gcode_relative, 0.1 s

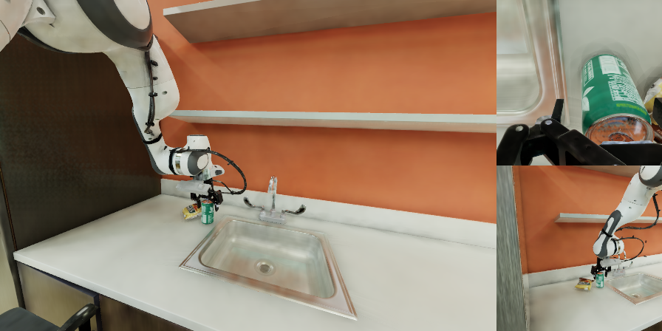R 648 37 65, 24 -2 -97, 0 100 -2, 87. Camera 23 -326 394, 95 27 -16, 29 -96 5

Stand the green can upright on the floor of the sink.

G4 P0
